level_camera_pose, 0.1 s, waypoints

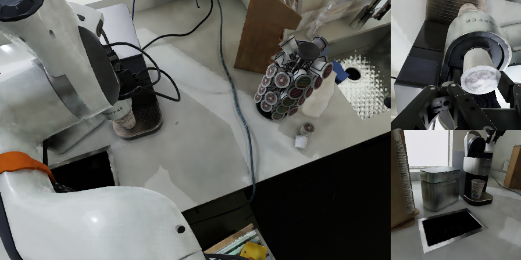R -249 484 325, -16 94 31, -87 2 -49, 49. Camera 860, 0 93 36, 100 0 0
R438621331484594531413502451049

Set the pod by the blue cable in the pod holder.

R433622334483594529413500450010
